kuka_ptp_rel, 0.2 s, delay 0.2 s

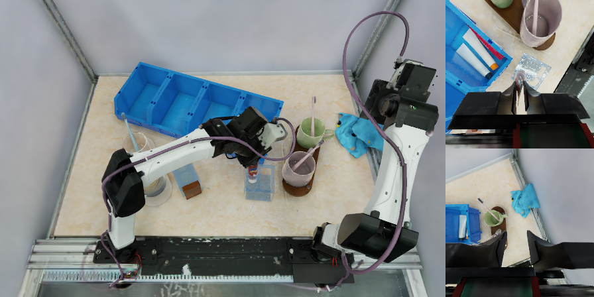R joints -22 76 93 -59 0 0, 310 -431 312, 67 -27 -69, -38 -92 -1, 49. L joints -56 111 98 -42 6 8, 253 -104 155, 22 -54 -81, -92 -40 2, 14. Camera -159 -26 964, 49 2 -87, 0 -100 -3

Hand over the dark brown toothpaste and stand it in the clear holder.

R: GRIP(48.2)
L: PTP_REL {A1 -0.01, A2 0.42, A3 -0.35, A4 0.34, A5 -0.30, A6 -0.27}
L: GRIP(0.0)
